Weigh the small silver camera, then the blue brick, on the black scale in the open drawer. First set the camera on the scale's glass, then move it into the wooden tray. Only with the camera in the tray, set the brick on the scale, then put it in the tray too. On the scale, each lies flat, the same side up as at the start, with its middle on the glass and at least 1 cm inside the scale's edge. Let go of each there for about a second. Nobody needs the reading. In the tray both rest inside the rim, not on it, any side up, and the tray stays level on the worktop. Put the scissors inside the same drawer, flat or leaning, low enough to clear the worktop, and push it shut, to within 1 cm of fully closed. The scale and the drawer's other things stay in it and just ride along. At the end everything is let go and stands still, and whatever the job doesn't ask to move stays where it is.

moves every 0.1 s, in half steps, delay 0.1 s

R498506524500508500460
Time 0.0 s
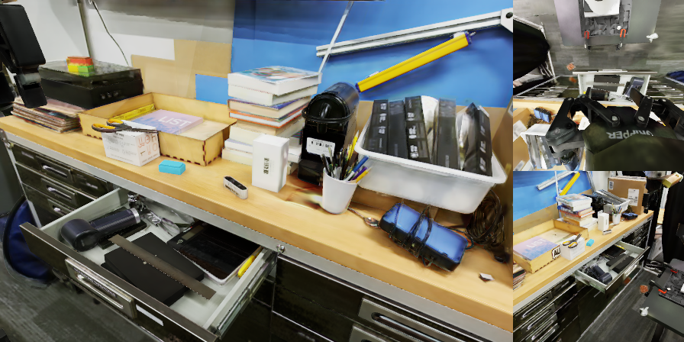C528 R428530342511599495416512552088e377463234

R494512546500514502460
R492520574502522502460
R490524596502528502470
R490526608501532504479
R496518585501526504488
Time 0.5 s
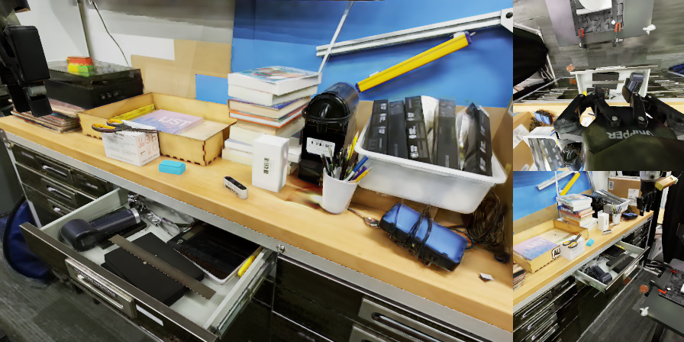C528 R426534351510599495422511561049e380460241

R498516587501526504500
R497516591501528504500
R494518600503532505500
R494516586503526505500
R495518588503526505500
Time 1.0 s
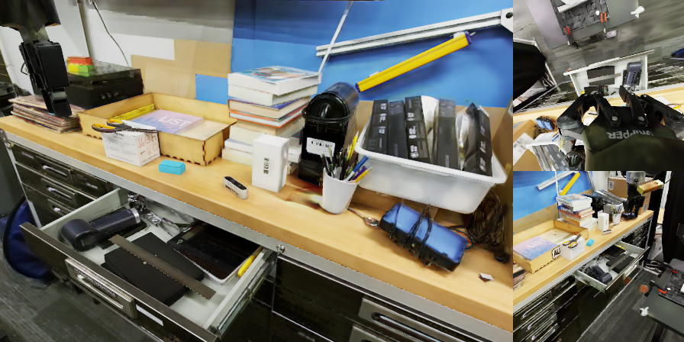C528 R425538366508600494432510573046e386456255

R495518592503528505500
R494520600503532505500
R496516586502526502500
R497520589502526502500
R501520593502528502500
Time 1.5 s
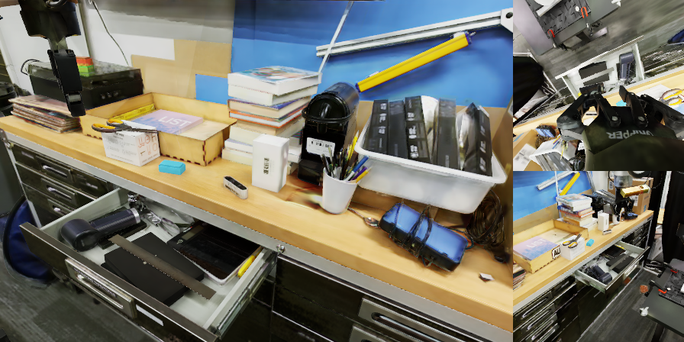C528 R423542379504600495443507582046e392455266

R501522602502532500500
R502518585502526500500
R501522589502526500500
R501522593502528500500
R499524601502530500500
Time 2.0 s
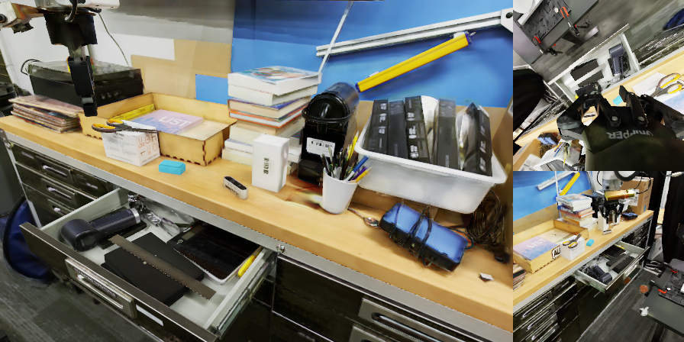C528 R421546393502600495457505590046e399456279

R500520585502526500500
R499524589502526500500
R498524595502528500500
R495526605504530499500
R494522588502524500500
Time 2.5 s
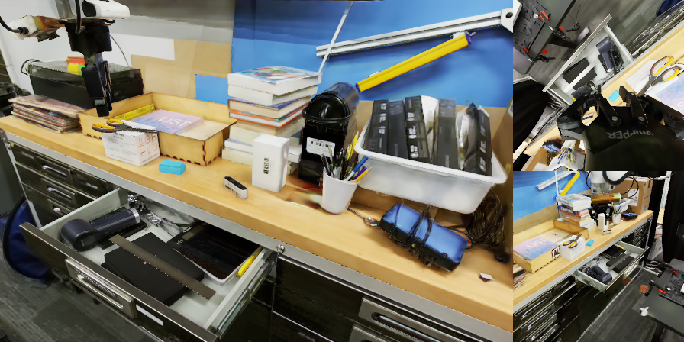C528 R420551409501600496474504597046e407461293

R493526590502526500500
R495528592502528500500
R495528601502530500500
R496524583502526500500
R499528581500526500500
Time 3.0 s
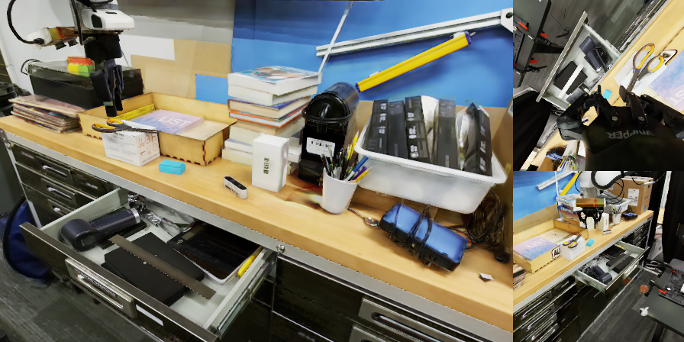C528 R418556424500600499490501599046e412469305

R502528575500526498500
R502526571500524498500
R502522563498522498500
R502516549498516498500
R504514537496514497500
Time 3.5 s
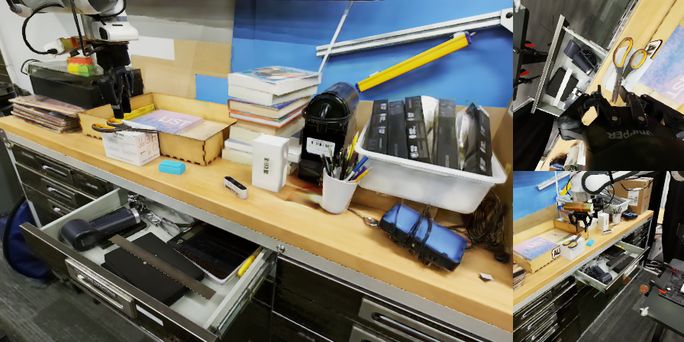C528 R417560435499600501501499600046e414476315

R505512529496512497500
R506510523496512497500
R507510521496512497500
R505510517496510497500
R506508513496508497500
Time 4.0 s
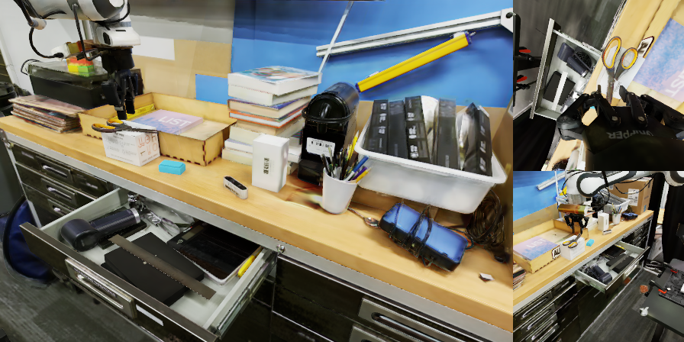C528 R417563441499600501508499600046e414481320

R507510509496508497500
R507512507496508497500
R507510505496508497500
R506506501497506495500
R506502501497504495500
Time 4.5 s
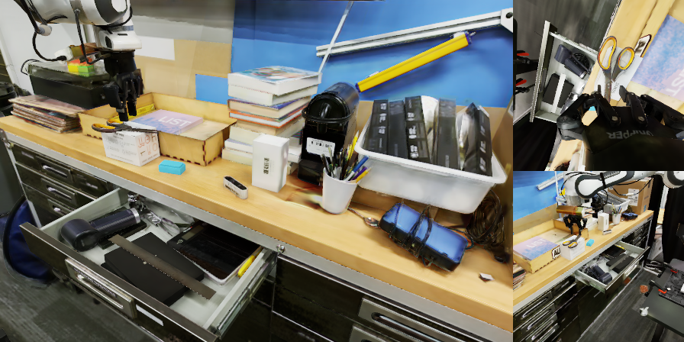C528 R416565442498600501510499599046e414483322

R506500499497504495500
R506500499497504495500
R507500497496504497500
R505500497
R504500499
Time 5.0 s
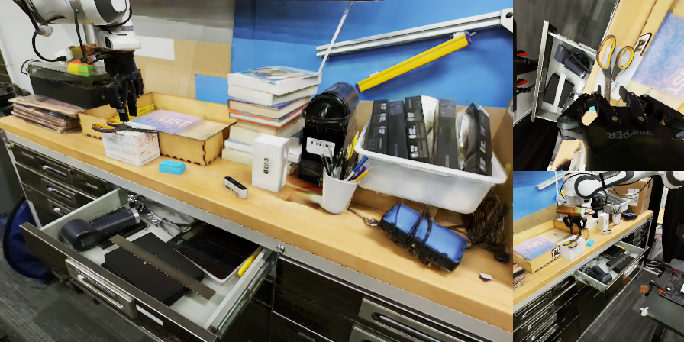C528 R417565442499600501512500599046e414483322

hold
hold
hold
hold
hold
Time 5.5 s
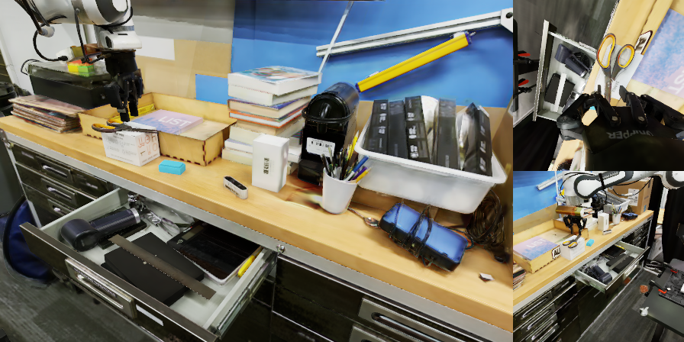C528 R417565443500600500513500599046e414484323

hold
R506518501
R512536504500502500500
R512548504
R507552505
R503542509
R498532510
R499518508
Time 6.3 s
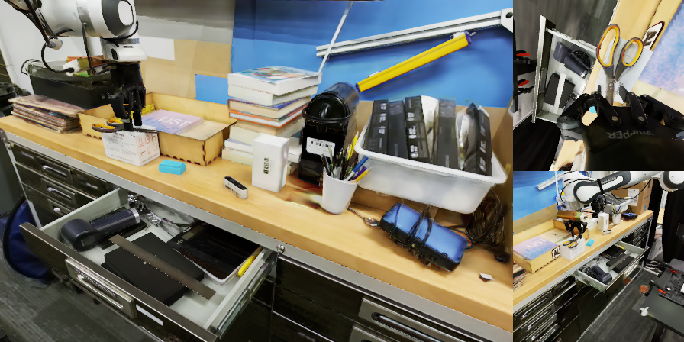C528 R419572442499600497513503599046e415486325

R499508506
R499504506
R499504504
R499504504
R499504504
R500504500504500499460
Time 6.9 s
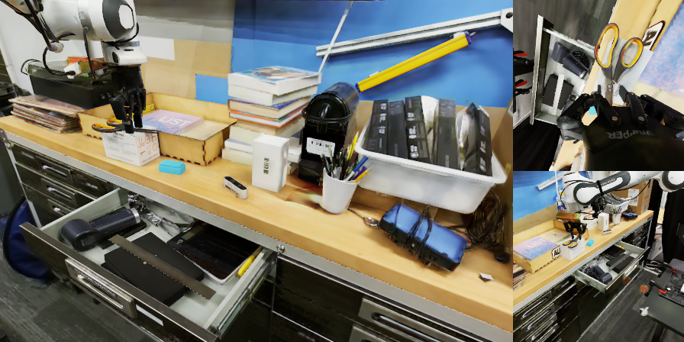C528 R419573443499600499513501599046e415487325

R501504496502500498460
R499504494500500498460
R499506492498500500467
R499508492498500500475
R501508494498500500479
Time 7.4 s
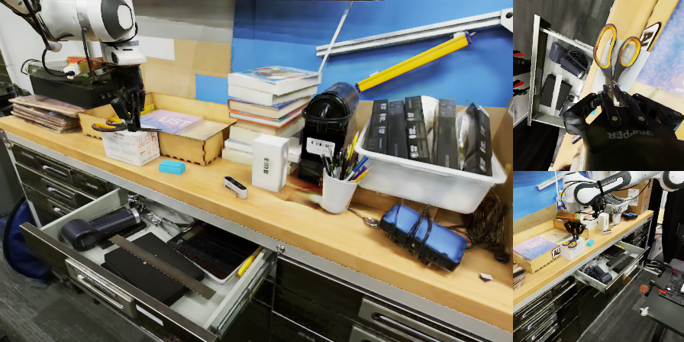C528 R419573444500600500513500599022e415486324

R501508494498500500479
R501506494498500500479
R501482494
R501458492
R509444473
R516430452498502502490
R525442425
R530460404497504506490
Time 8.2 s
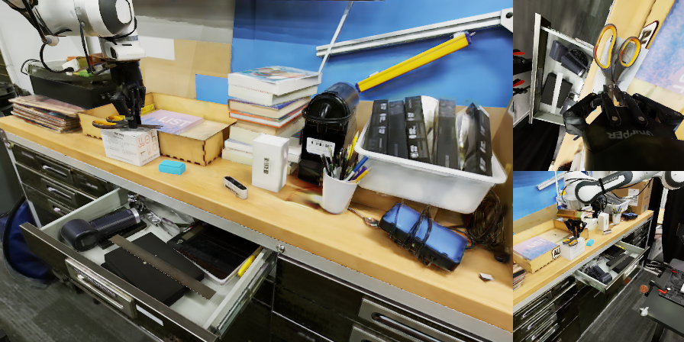C528 R420569442501600501514499599022e415483322

R532478392497502506490
R520486414499500506490
R516496417501498506490
R513502419503496507490
R516508414505496507490
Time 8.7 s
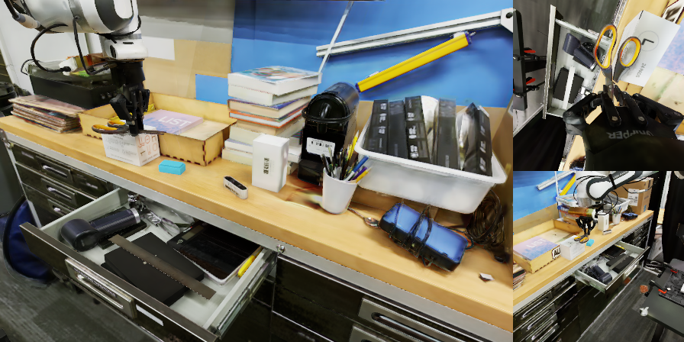C528 R427569425501600498519502598022e415472310

R516502430505496507490
R518504428505496507490
R518506428505496505490
R519512424505496505490
R512506439503496505490
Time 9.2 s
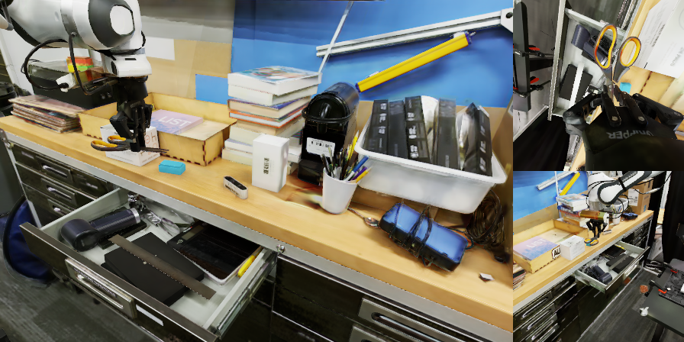C528 R432575412499600499520502598022e414467302

R514510439505496505490
R514512441505496505490
R519518436505496505490
R514510450505496505490
R514514450505496505490
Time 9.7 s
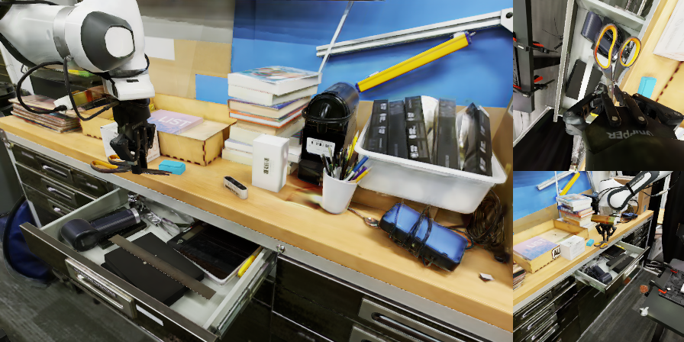C528 R437582399498600498522502598022e413463296

R514518452507496505490
R517526446507496505490
R515518460505496505490
R517522460505496505490
R516526462505496505490
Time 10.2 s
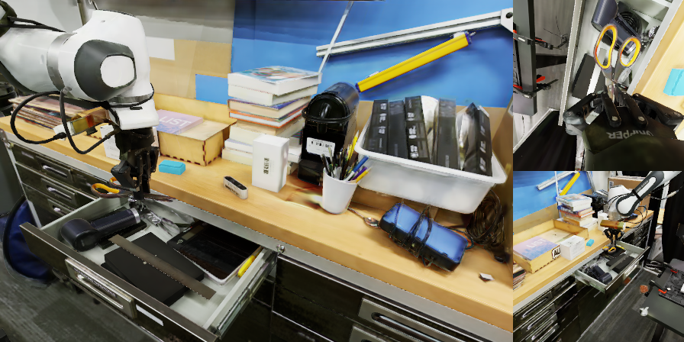C528 R441592385496600498524503597022e413461291

R517534458508496503490
R515524470506496503490
R514530474506496503490
R514538478506496503490
R516550478507496505490
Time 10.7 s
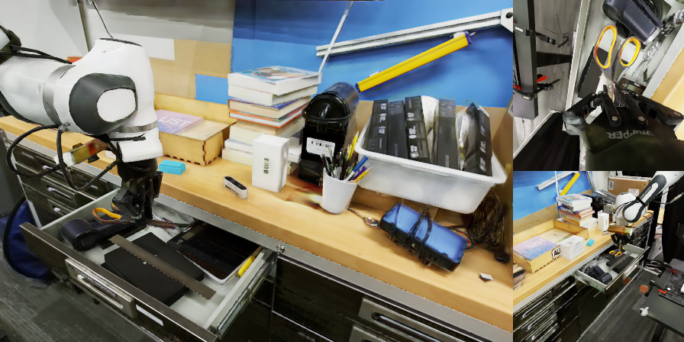C528 R444601376496600499526502597022e414461291

R514542488505496505490
R512550498505496505490
R513552510505496505490
R510554516506496503490
R511552518506496503490
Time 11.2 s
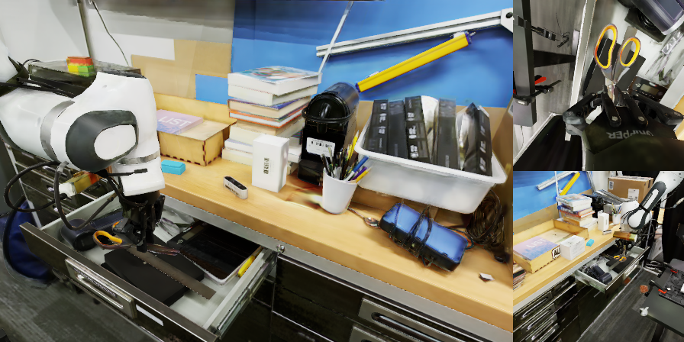C528 R446612369494600500528502596022e417463293

R511538522504494503490
R512530526504492503490
R511522530504492501490
R513518533504492501490
R513516535504492499490
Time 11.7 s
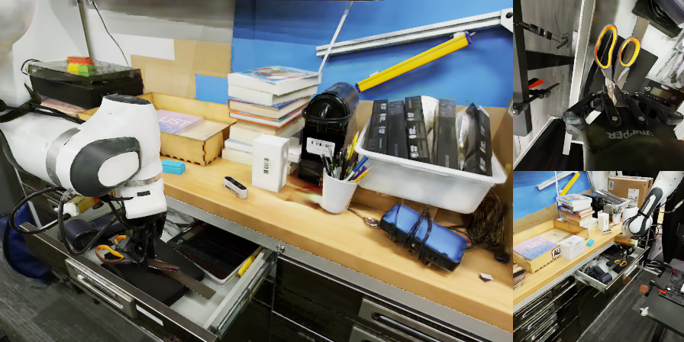C528 R446620367493600501529501596022e422466297

R511514534502492498490
R511510534502492500490
R510510536502492500490
R510510538504494501490
R512506540504494499490
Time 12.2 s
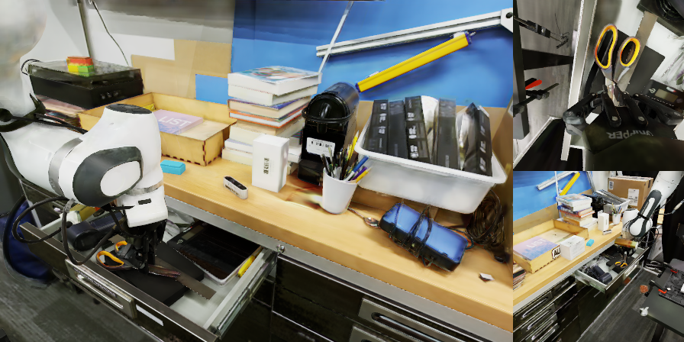C528 R446623366493600500528502596022e423468299

R512504538504494499490
R512500538502494498490
R510496538502494500490
R510496538502494500490
R510496538502494500490
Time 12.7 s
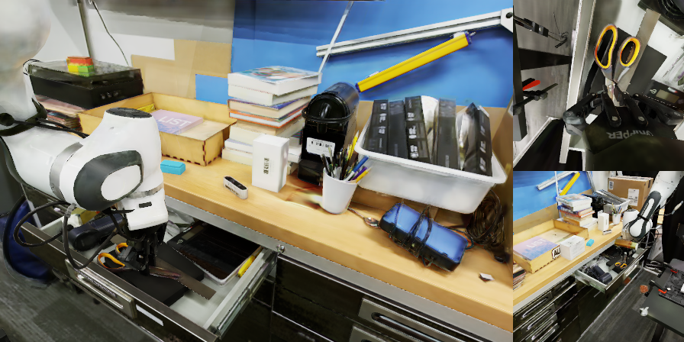C528 R446624367493600501528501596022e424469300

R509496534502494500490
R506498523
R502498512
hold
R496498497
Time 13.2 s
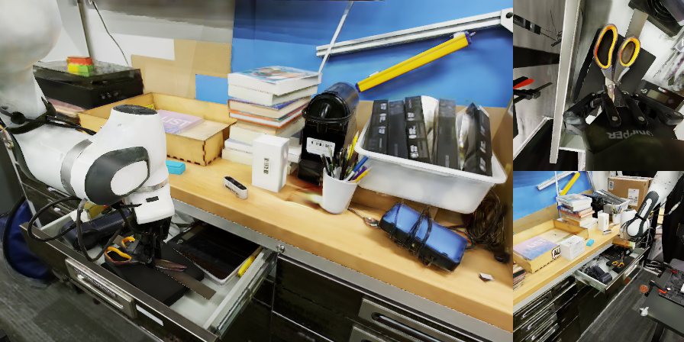C528 R448624371494600502526499597022e425470302

R497496495
R497496495
R499496496
R501496496
R501496496
R501496496
R501496496
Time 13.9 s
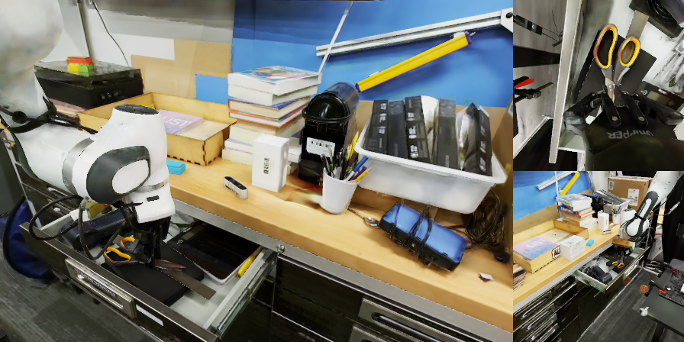C528 R447624371493600502525500597022e425470302

R501496496
R498496498
R498496498
R498498498
R498498498
R499500496
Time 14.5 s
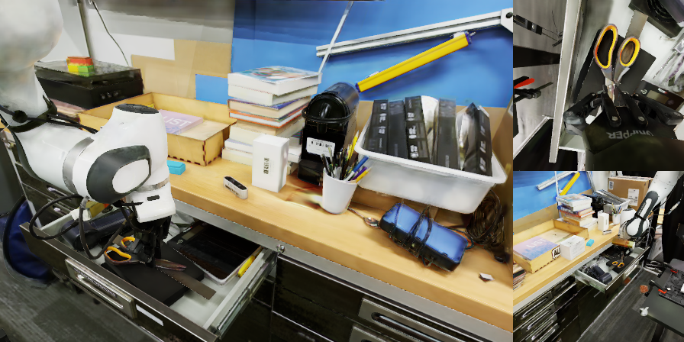C528 R447624371493600502525500597022e425470301

R499500496
hold
hold
hold
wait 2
R500500502500500500521
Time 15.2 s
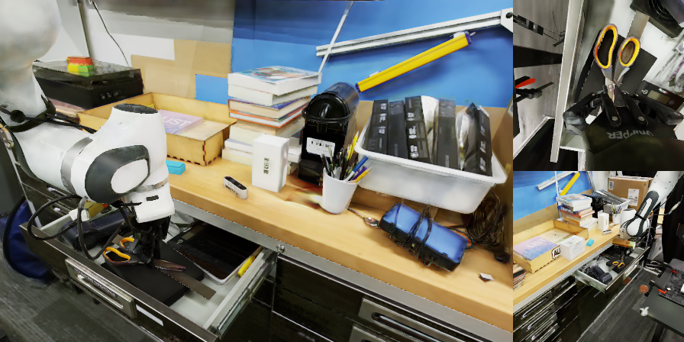C528 R447624371493600502525500597022e425470301

R500500502500500500521
R500500502500500500521
R500500502500500500513
R500478500500500500505
R500456500
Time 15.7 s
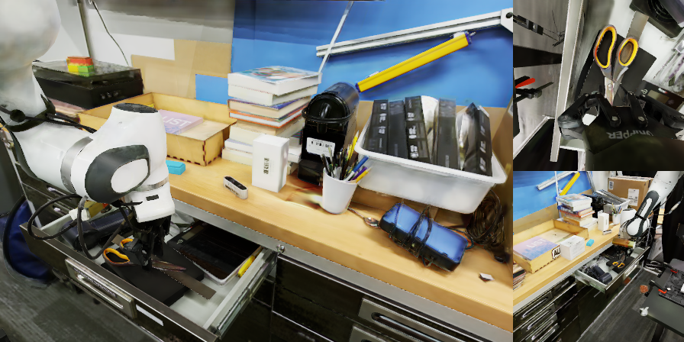C528 R447624371493600502525500597043e424469300

R507416507497510493500
R512384514496520487500
R527366535493530483508
R540360551492534476508
R559372571490538474506
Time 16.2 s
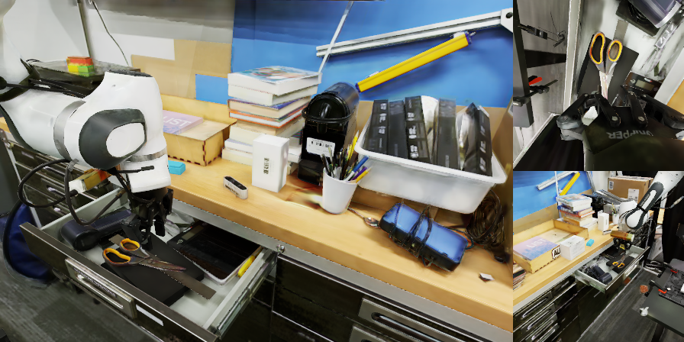C528 R450605374499600500534500594051e417464294

R573386583488540474500
R586406593486540475500
R594420603486540477500
R592444603485538479500
R587466600487534482500
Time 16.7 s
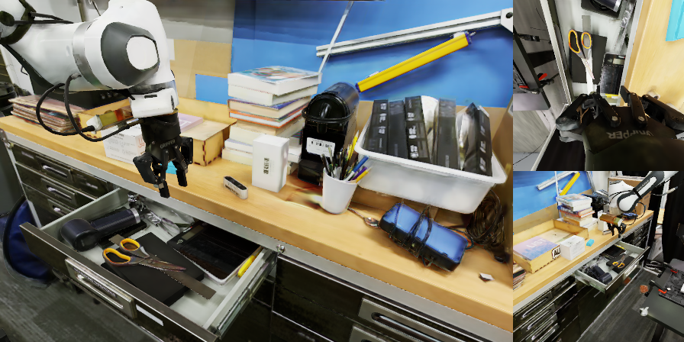C528 R461583386512599493552500585051e414462293

R582482595487532484500
R563500575490524488500
R565504576488522486500
R570504577488524486500
R574502581488524484500
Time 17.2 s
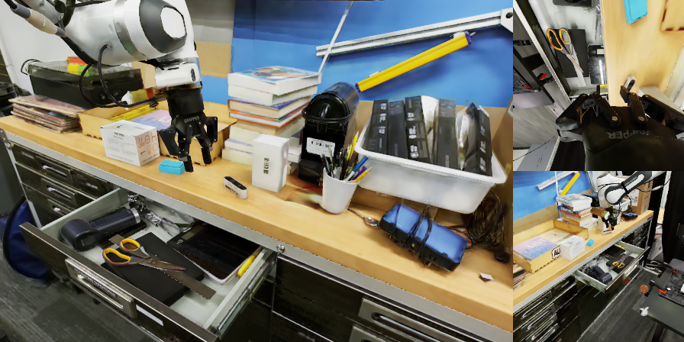C528 R473576397517597485564501577051e419469303

R561506571490520486500
R559522562490518486500
R554534554490518488500
R551540547492518488500
R542536539494514489500
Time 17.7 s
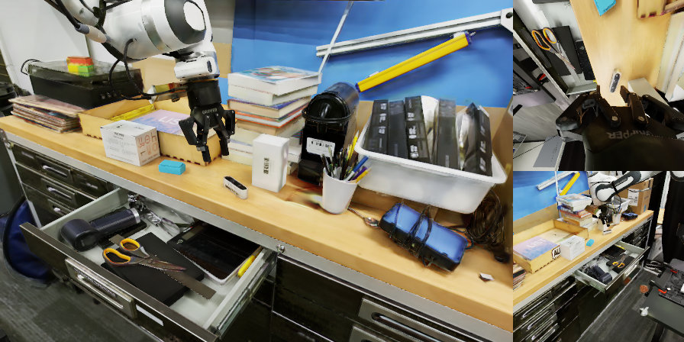C528 R482575406519596477572502569051e423478313

R534538530494510489500
R523538520495506491500
R518538515495506491500
R516538511497506491500
R516536511497506491500
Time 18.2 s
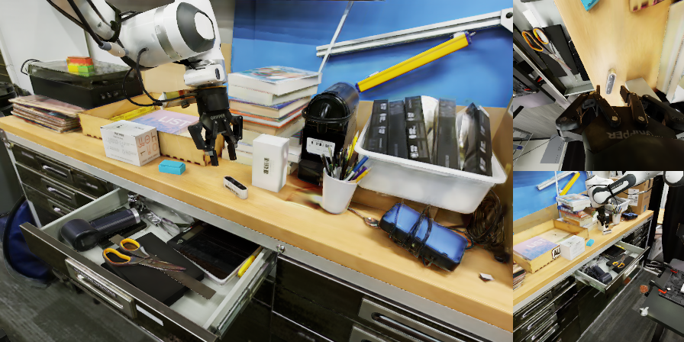C528 R485579407520595475574502567051e425482317

R516536511497504491500
R516536511499504492500
R514534512499504492500
R514530514501502492500
R513526516501502492500
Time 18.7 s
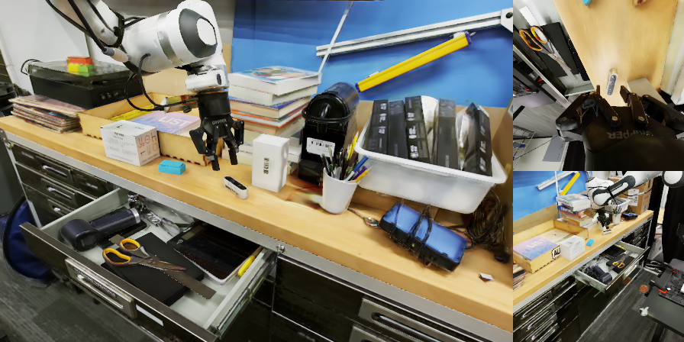C528 R486581406519595474574503567051e426483318

R513524518501502492500
R513524518501502492500
R513524518501502492500
R511522518501502492500
R508516515501502494500
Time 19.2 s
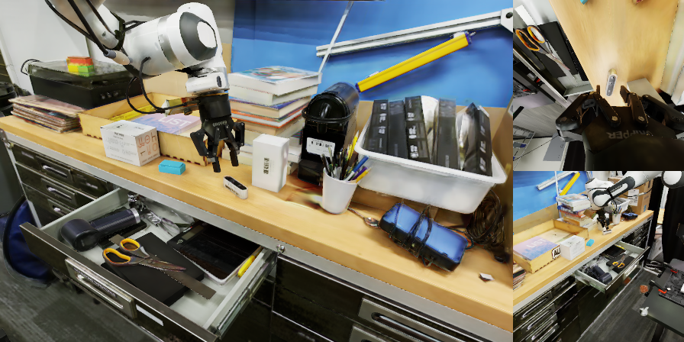C528 R486583407521594474575502566051e426484319

R504508511
R503500505
R502496500
R502494498
R499496496
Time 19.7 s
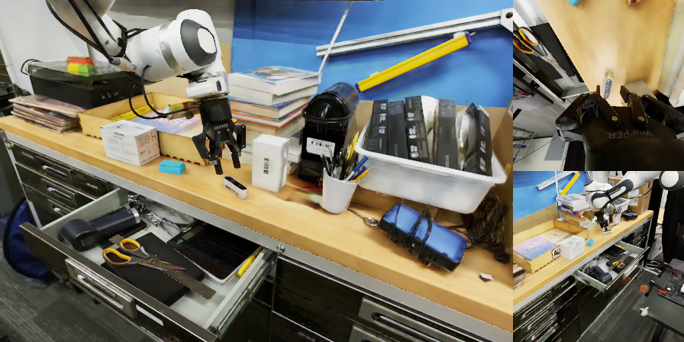C528 R487585409523594474575500566051e426486321

R497498495
R497500495
R497500495
R497500495
R497500495
R497500495
R497500495
R497500495
R497500495
R497500495
R497500495
R497498495
R497498495
R498496498
R498496498
R498496498
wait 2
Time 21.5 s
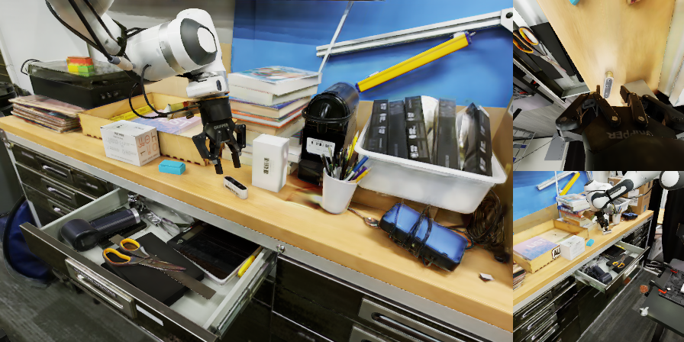C528 R487584408523594474575500566051e426486320

hold
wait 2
R505520497
R507538493500502502500
R512548492
R515554494
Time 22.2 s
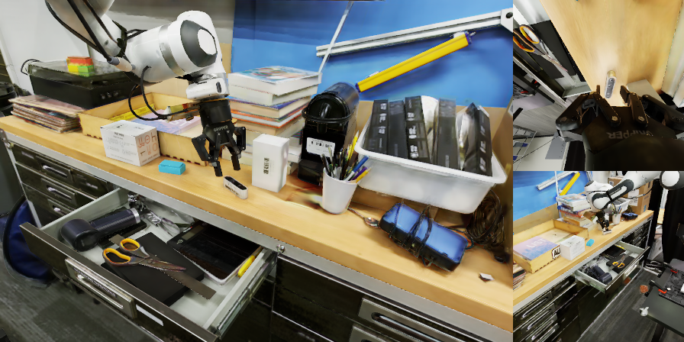C528 R487587406522594472576502565051e426486320

R514548502
R513540508
R510528512
R508518515505502497500
R508514515505502497500
